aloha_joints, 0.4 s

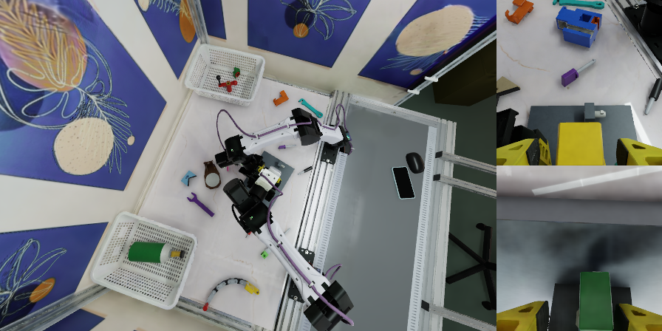R joints 32 139 121 -91 -22 43, 301 -40 47, -46 16 -87, -26 -97 -4, 34. L joints -32 100 77 -38 56 57, 257 -28 186, -23 -84 -49, -97 26 0, 43. Camera 293 115 847, 8 -22 -97, -95 -31 -1
[-0.566, 1.740, 1.344, -0.659, 0.986, 0.995, 0.46, 0.565, 2.424, 2.113, -1.585, -0.389, 0.753, 0.37]

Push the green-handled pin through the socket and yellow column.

[-0.519, 1.730, 1.376, -0.768, 1.007, 1.069, 0.46, 0.555, 2.444, 2.189, -1.645, -0.352, 0.746, 0.38]
